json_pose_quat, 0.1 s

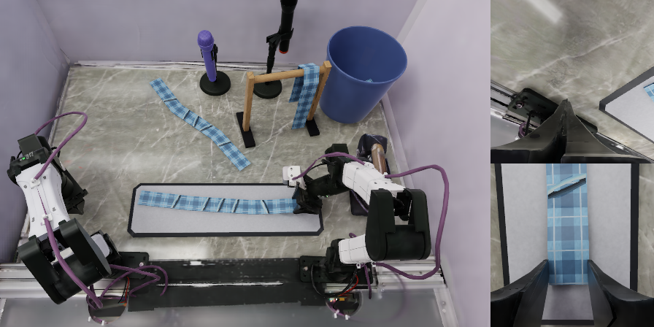R 184 -199 36, -4 72 -69, 100 2 -3, 44. L 125 389 92, 11 11 -99, 69 -72 0, 0. Camera -217 -6 980, 49 -4 -87, 1 -100 6
{"right": {"position": [0.184, -0.199, 0.036], "rotation": [0.292, -0.648, -0.652, -0.265], "gripper": 0.044}, "left": {"position": [0.125, 0.389, 0.092], "rotation": [0.030, -0.925, -0.371, -0.074], "gripper": 0.000}}

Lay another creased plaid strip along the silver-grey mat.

{"right": {"position": [0.186, -0.207, 0.033], "rotation": [0.284, -0.640, -0.662, -0.268], "gripper": 0.028}, "left": {"rotation": [0.030, -0.925, -0.371, -0.073]}}
